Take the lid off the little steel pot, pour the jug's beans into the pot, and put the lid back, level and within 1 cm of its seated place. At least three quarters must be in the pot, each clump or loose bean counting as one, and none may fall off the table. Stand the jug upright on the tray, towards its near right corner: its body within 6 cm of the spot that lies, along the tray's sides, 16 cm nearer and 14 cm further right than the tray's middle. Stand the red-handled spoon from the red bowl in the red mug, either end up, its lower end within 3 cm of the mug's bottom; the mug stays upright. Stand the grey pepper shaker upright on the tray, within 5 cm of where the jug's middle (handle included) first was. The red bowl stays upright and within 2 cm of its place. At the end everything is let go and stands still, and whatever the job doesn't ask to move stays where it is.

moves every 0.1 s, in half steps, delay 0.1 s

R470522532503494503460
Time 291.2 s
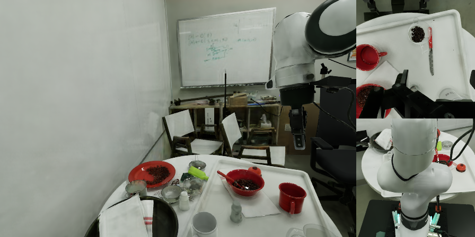C516 R580556358506597478440485422083e666446310

R438542561507488506460
R411562592510482509460
R394574609511478507460
R388582619511476507464
R384582625511476505473
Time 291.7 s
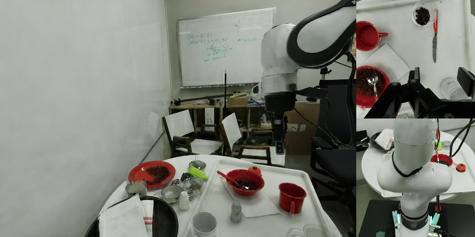C516 R569563368502598483446486417049e656448317

R384580627511476507481
R384578627513476507490
R384576627513476507500
R386574627513476507500
R385574629513476507500
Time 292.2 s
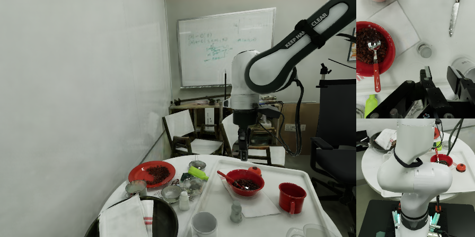C516 R550578387499599489457490410026e635456331

R385574629512476509500
R383576629514476510500
R381576628514476510500
R380578626514476510500
R378578623512476509500
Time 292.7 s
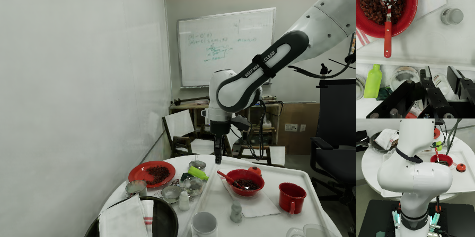C516 R531591407495600496470495405026e618472343

R387588613510480509500
R396598603510482509500
R413610582507486506500
R427616567505490505500
R445582549503492505500
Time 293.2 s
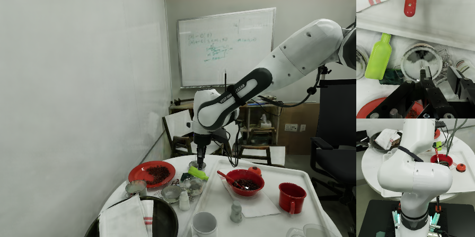C516 R516608422491600501479499402026e607494353

R463546536503494505500
R473510529503494503500
R480490522501496502500
R486484517
R491488512
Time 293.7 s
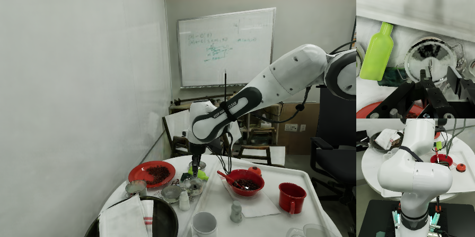C516 R511617426490599502480500402026e603506356

R496496509
R499502504
R500506500
R500504498
hold
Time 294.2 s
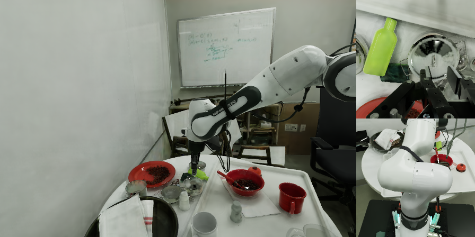C516 R510616428490599502481500402026e603508357

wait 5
R498520500
R496540499
R494556501
R491564504
R488556507
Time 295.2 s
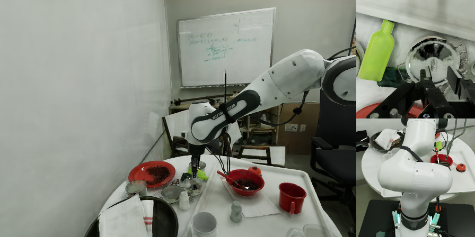C516 R510621427491600501482499402026e603510357

R486546509
R486528509
R486514509505500505500
R486506509505500505500
R488502507
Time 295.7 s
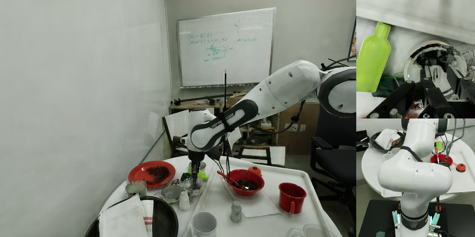C516 R510627427491600500482499402026e602516358

R490502506
R490504506
R493504504
R496506501
R498504501
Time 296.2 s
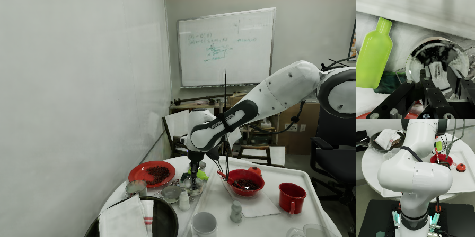C516 R509627428489599502482500402026e602516358

hold
hold
hold
R500498500500500500474
R500498500500500500474
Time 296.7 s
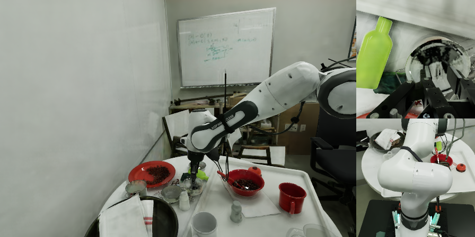C516 R509628428489599502482500402025e602517358

R500498500500500500477
R500498500500500500486
R500498498498500500495
hold
hold
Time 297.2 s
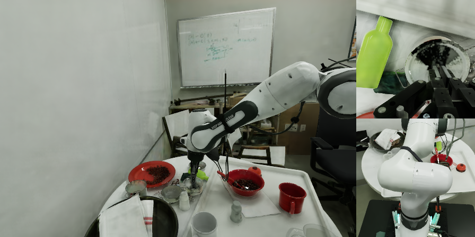C516 R509627428489599502482500402002e602516358

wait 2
R505462495
R508426492
R542418461
R579424426
R616450392
R642472369
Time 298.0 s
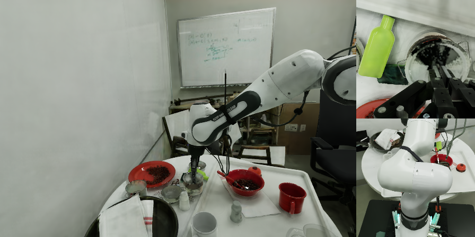C516 R510619426488599503482501402002e604507357

R649502365
R655528364497500495498
R626554394
R591566427
R556562456
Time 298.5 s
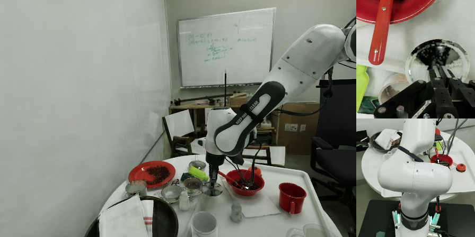C516 R529624408490599502483500401002e609489351

R532556477
R517544488
R510538494
R505524495
R503512497
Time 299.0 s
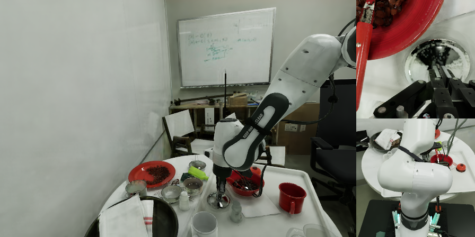C516 R534634404491600502483500401002e608490352

hold
hold
hold
R502500499500502502528
R504500499500502500528
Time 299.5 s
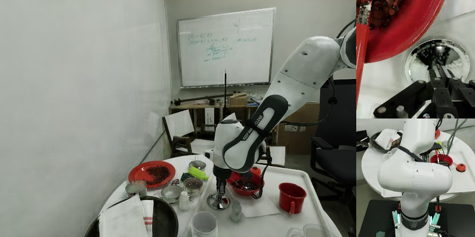C516 R534634404489599502483500402004e607491352

R505500497500502500525
R505500497500500500517
R505500497500500500508
R504500499
hold
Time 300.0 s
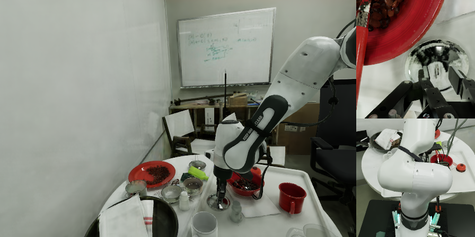C516 R534635404489599502482500402030e608491352

hold
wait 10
R502446499498502491522
R505396495496502483522
R521364472491504467520
R533346448490506455511
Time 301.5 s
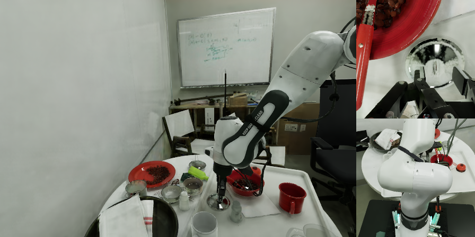C516 R535629404492600500483498402045e609488350

R550376417491510444500
R565414398492510438500
R575450390493512435500
R581470392493512433500
R580474398495512433500
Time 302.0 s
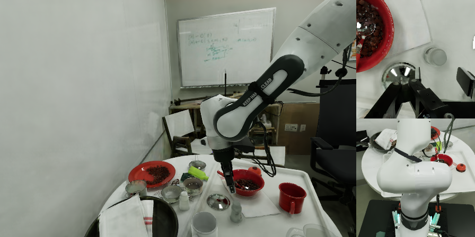C516 R544608385524596488479493402052e611476339

R576472403495510433500
R573468406497510434500
R571470408498508432500
R568488413500508432500
R567506417500506432500
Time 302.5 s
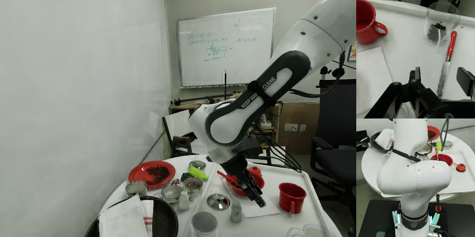C516 R560601361558578476473491404052e607478334

R557552442500506438500
R549588464500506447500
R527580490505506462500
R509556504508506475500
R493524511510504484500
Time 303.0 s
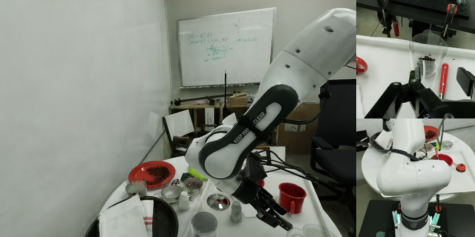C516 R572609349578556472470494405052e598489333

R487502513511504490500
R485492513510504492500
R489494512510504492500
R493500511510502494500
R498508510507502496500
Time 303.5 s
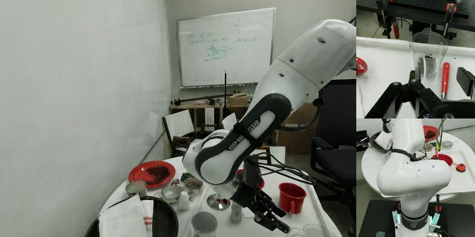C516 R571610349579554471468497405052e596493334

R502510509505500495500
R504506507
R503502507
hold
R500496502
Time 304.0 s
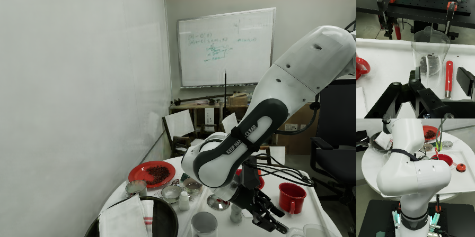C516 R571612351581552472467500406052e595496334

R500496500
R500496498
R502496499
R502496499
R502496499
R502496499
R502496499
R502496499
R502496499
R502496499
R502498499
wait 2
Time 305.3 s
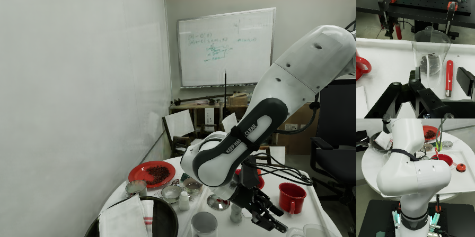C516 R570611351581553472467501405052e595495334

hold
hold
hold
hold
hold
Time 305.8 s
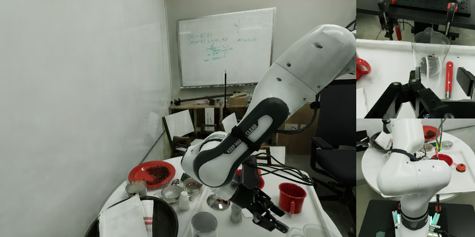C516 R571611350581552472467501405052e596495334

hold
R507524497500496502500
R514546493500490502500
R530556487500492502500
R541556483498492501500
R539548484
R533538489
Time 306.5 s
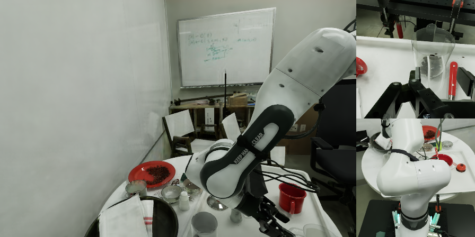C516 R575617349582552476471501404052e595495333

R518524494
R507514497
R500506500
R496504501
R496502501
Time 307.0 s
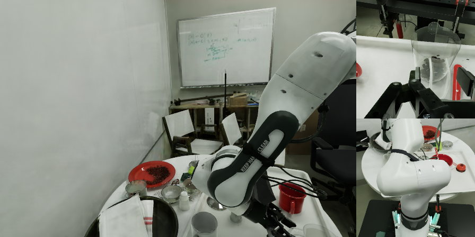C516 R579620348582552476471501404052e595495332

hold
hold
hold
R500502498500502500460
R500500498500502500460
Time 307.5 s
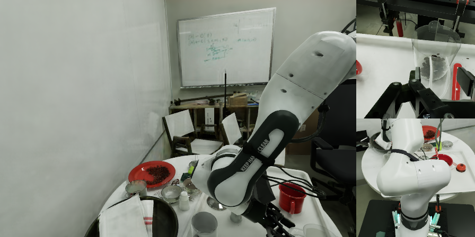C516 R579620348581553476472500404051e595495332

R500500500500502500460
R500500500500502500460
R500500500500502500469
R500500498500502500476
R499500498500502500477
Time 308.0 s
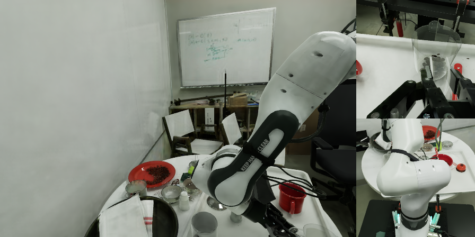C516 R579621348581553476472500404024e595495333

R499500498500500500477
hold
hold
hold
hold
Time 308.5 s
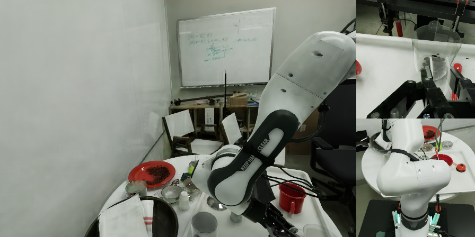C516 R579621348581553476472499404024e596494333

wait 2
R497460503504500509490
R497418505508502520490
R482386524515504534490
R471362543519508543490
R457372568522514546490
R449392585523518549490
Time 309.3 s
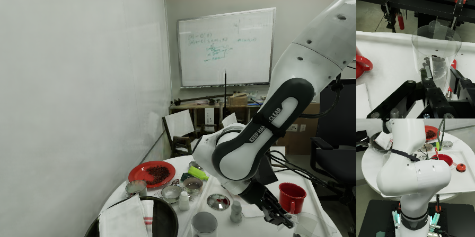C516 R573608352571567478470500405024e604481331

R443416595524522547490
R438434598524522547490
R432442597522524544490
R427444594522524546490
R422442595522524546490
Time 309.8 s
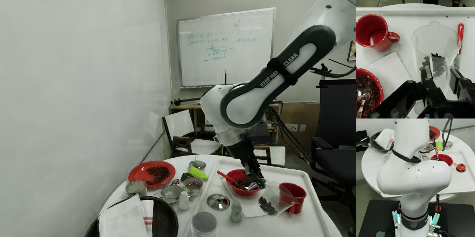C516 R560591371544589484459504409024e617466331

R420440596522526546490
R413446601520526544490
R407454607520526544490
R397470613520528538490
R390486620519528533490
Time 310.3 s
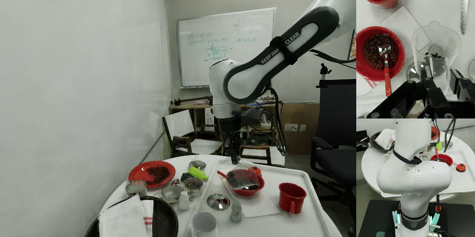C516 R545581391513599495445503416024e623463333

R382506624516528526490
R375526629515528522490
R370544634516526518490
R367552637515526516490
R363556638515526516490
